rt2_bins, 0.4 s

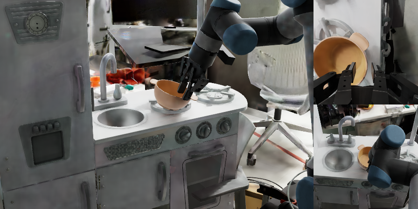R 660 -145 353, 37 15 -92, -87 40 -28, 30. Camera -196 916 835, 63 -69 -36, -74 -67 0

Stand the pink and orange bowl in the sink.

0 128 128 128 128 128 128 255
